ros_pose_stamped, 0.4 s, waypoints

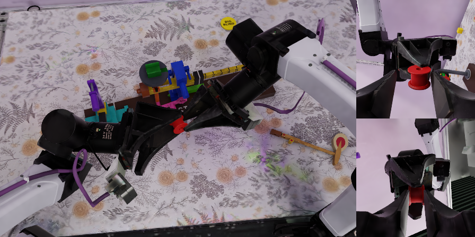R 207 -16 244, -39 76 -52, -92 -37 14, 22. L 196 11 262, -18 -98 9, -12 -7 -99, 47. Camera -47 19 813, 42 -2 -91, -7 -100 -1
right_pose: {position: {x: 0.2068, y: -0.0161, z: 0.2445}, orientation: {x: -0.703, y: 0.516, z: 0.437, w: 0.220}}
right_gripper: {position: 0.0216}
left_pose: {position: {x: 0.1965, y: 0.0113, z: 0.2616}, orientation: {x: -0.023, y: -0.674, z: 0.731, w: 0.105}}
left_gripper: {position: 0.0466}

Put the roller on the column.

right_pose: {position: {x: 0.2070, y: -0.0160, z: 0.2445}, orientation: {x: -0.702, y: 0.517, z: 0.437, w: 0.220}}
right_gripper: {position: 0.0000}
left_pose: {position: {x: 0.2006, y: -0.0019, z: 0.2541}, orientation: {x: -0.003, y: -0.679, z: 0.726, w: 0.107}}
left_gripper: {position: 0.0478}
